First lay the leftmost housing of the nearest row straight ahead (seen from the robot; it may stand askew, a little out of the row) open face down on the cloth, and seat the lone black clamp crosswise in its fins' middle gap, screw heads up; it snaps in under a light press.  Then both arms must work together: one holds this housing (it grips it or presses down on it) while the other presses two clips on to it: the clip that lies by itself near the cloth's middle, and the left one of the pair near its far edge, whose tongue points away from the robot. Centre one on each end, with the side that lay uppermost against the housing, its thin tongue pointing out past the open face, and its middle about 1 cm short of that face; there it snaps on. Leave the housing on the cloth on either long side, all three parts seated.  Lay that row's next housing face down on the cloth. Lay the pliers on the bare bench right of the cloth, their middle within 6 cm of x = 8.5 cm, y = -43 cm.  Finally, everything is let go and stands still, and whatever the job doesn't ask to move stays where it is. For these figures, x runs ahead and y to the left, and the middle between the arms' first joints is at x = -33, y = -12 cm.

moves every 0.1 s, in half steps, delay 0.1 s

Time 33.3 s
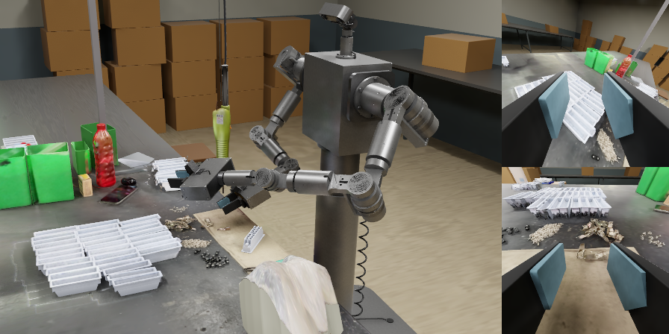C520 R476700700416541464460500592042e510660781 L446648626413523543539480590033e570630573

L466626511462496469500e442522564
L483622523466502466500e446516565
L500618534466510464500e447512568
L517606545471514464500e453508568
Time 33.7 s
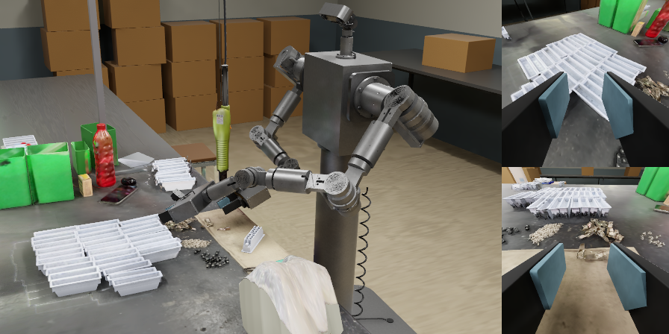C520 R476700700416541464460500592042e510660781 L440677628422556530535499593033e558635587

L532594552475518463500e459506566
L544582555479522464500e464502561
L549568557484524468500e468500557
L549552557487524472500e474498552
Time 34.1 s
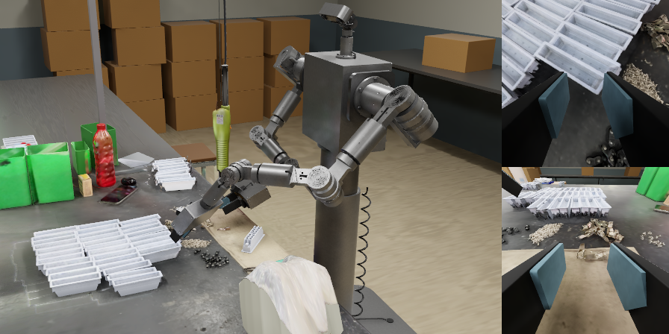C520 R476700700416541464460500592042e510660781 L448698638446580526550505586033e549636601

L548540550490520475500e479496545
L542528541494518481500e485496535
L531518531497514486500e488498526
L517508517496508492500e492498516
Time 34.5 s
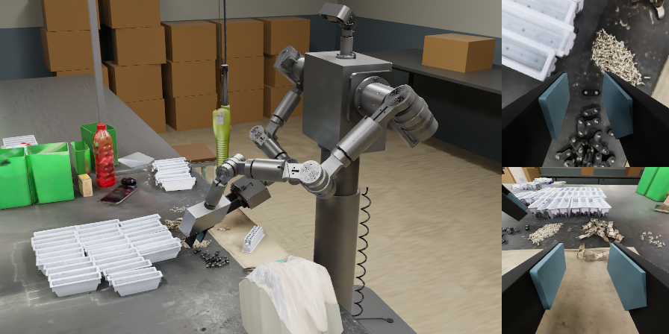C520 R476700700416541464460500592042e510660781 L458706647465590527563501577033e545635610

L506502507e498498506
hold
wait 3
L496508499500498500500e499500504
L495522496500494500500e498504512
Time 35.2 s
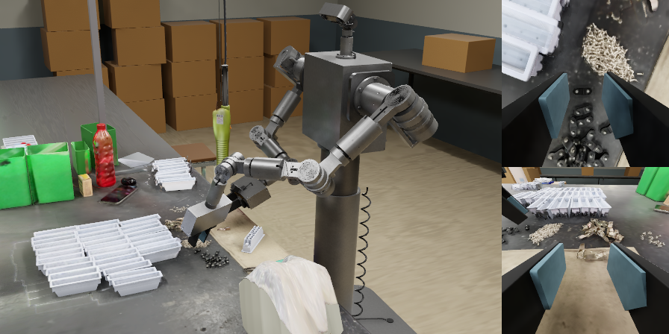C520 R476700700416541464460500592042e510660781 L460707649467591527565501576033e544635611

L497524497e500506511
L498512499e500502506
hold
hold
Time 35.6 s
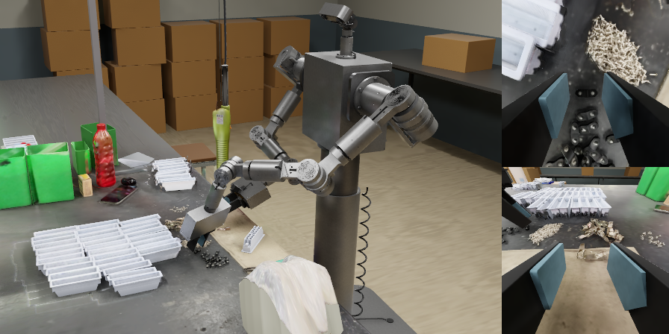C520 R476700700416541464460500592042e510660781 L459710648467591526563501578033e544635613

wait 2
L500502500
L500504500
L500504500
L500504500e505514510
L500504500502498501500e506516513
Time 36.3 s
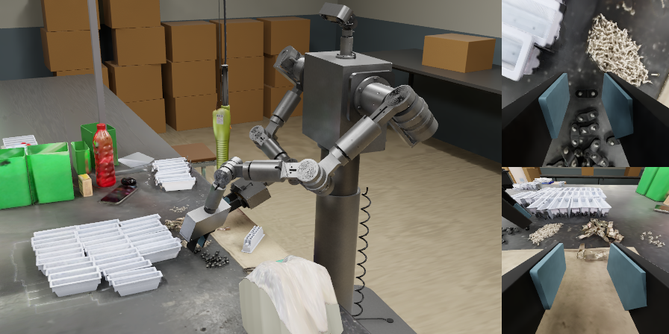C520 R476700700416541464460500592042e510660781 L458711648466591526563501577033e544636613

L500506504
L502506501
L502506501
L500506500
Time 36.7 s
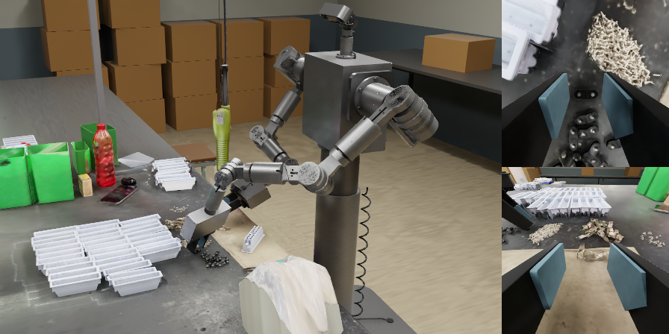C520 R476700700416541464460500592042e510660781 L459712648466590526563501578033e544638615

L500504500
L500504500
L500504500
L502506501
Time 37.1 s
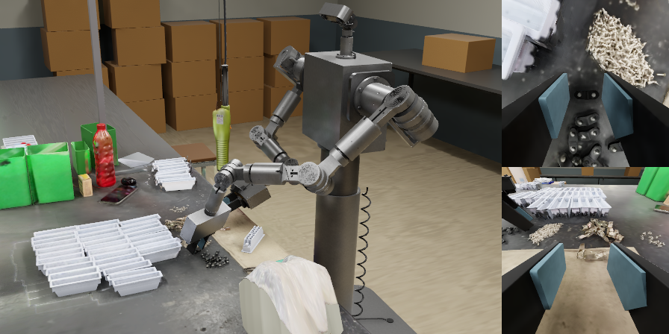C520 R476700700416541464460500592042e510660781 L459712648466590526562501578033e544638615

L500506500
L500504500
L500504500
L500506500
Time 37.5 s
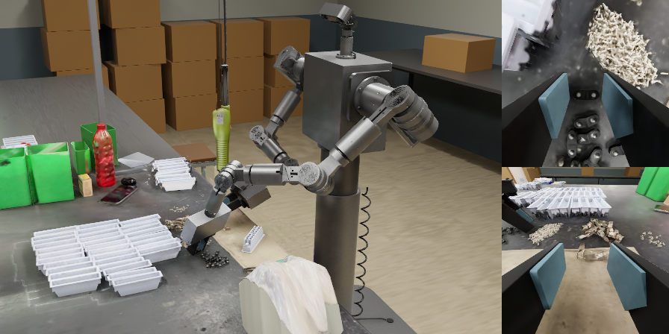C520 R476700700416541464460500592042e510660781 L459714648466590526563501578033e545638615

L502506501
L502504501
L500500500
hold
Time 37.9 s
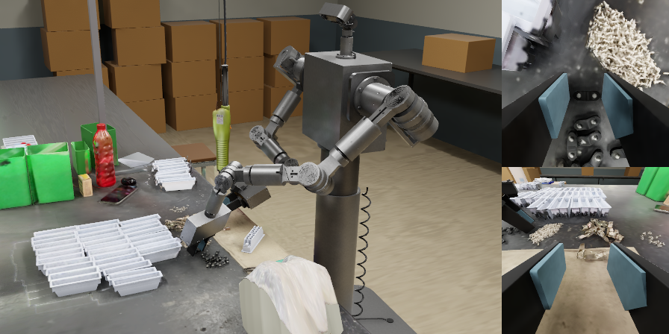C520 R476700700416541464460500592042e510660781 L459714648466590526563501578033e545638616

hold
hold
hold
L500498500
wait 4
L500500500500500500494
L500500500500500500494
L500500500500500500489
L500500500500500500489
L500500500500500500489
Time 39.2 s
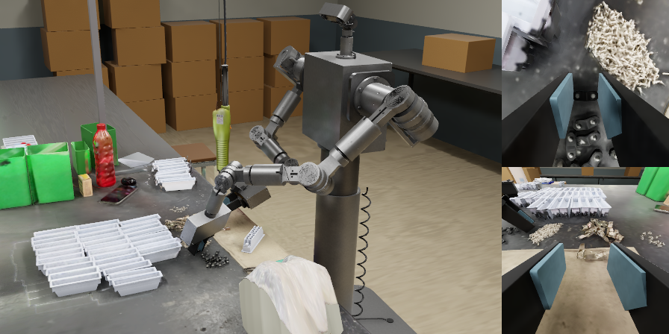C520 R476700700416541464460500592042e510660781 L459714648466590526563501578023e545638616

L500500500500500500494
L500500500500500500494
L508476495500500500494
L519454488500500500504
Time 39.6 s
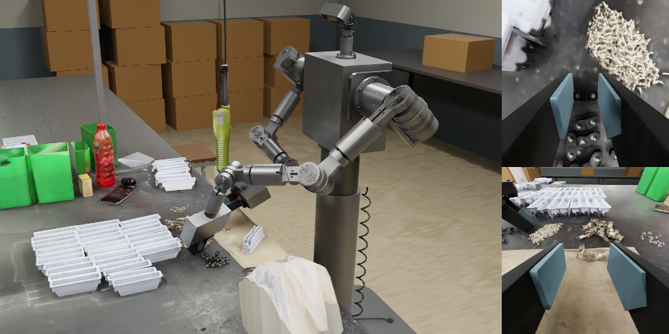C520 R476700700416541464460500592042e510660781 L459713648466590527563500578023e545639615

L521450484
L520452486
L520450486
L520448486e514506480
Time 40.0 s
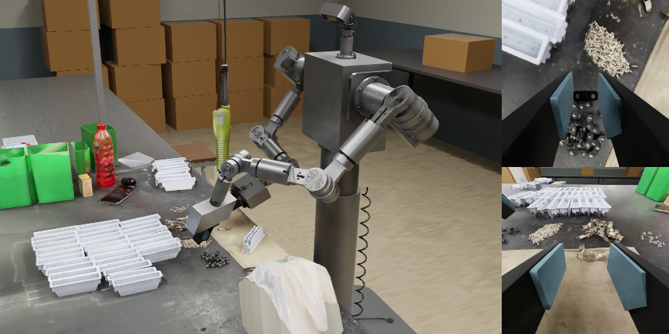C520 R476700700416541464460500592042e510660781 L464702645466590527563501578023e548639607

L510472491e508508496
L500494500
hold
hold
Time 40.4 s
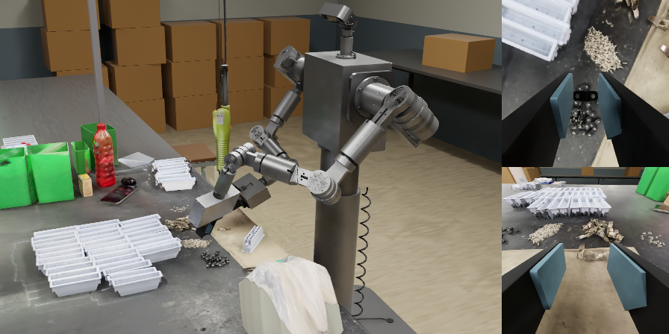C520 R476700700416541464460500592042e510660781 L466697644466590527563501578023e550640605

hold
L501500503500504500500e500500500
L510502508498512499500e499498502
L522502517497522497500e498498499
L534502523495532496500e497498501
L542504531495540496500e500500500
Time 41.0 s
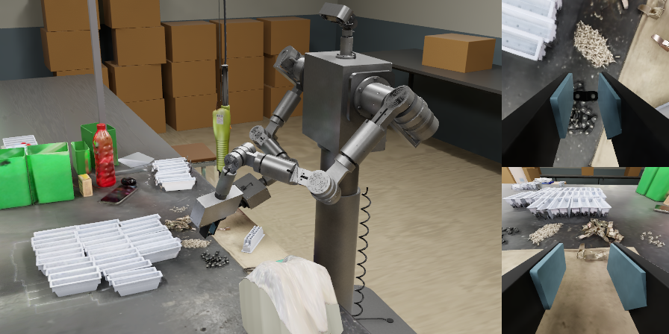C520 R476700700416541464460500592042e510660781 L470698646471591529572501570023e550640605

L549502535497548497500e498496499
L555500535499554497500e498496499
L560498535499558497500e497496501
L560494533500558500500e497496501
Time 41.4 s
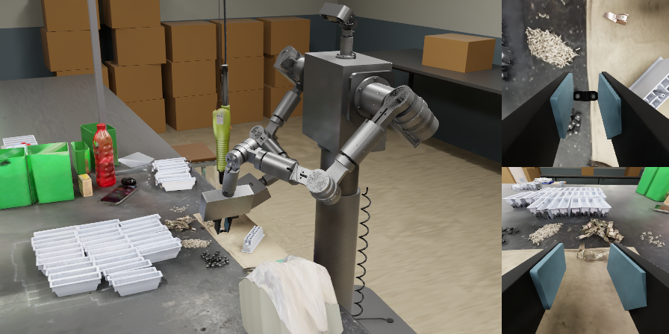C520 R476700700416541464460500592042e510660781 L482699654486593535593500537023e549640605

L560492533503558499500e498496499
L560494529504556500500e497496501
L555490525506552500500e498498499
L550490521506546500500e497496501
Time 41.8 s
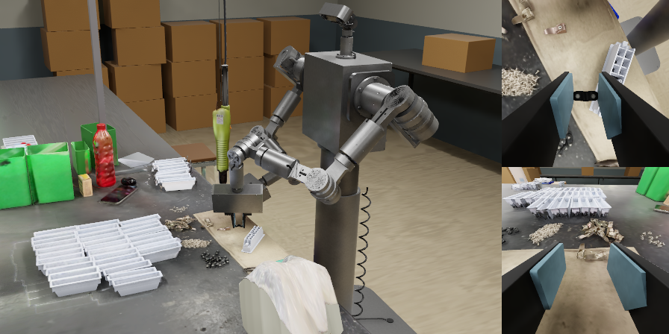C520 R476700700416541464460500592042e510660781 L495697660503592540600500493023e549639605

L542492513504538501500e498498499
L533494510504530501500e497498501
L517496506504516500500e497498501
L506498502e499498502
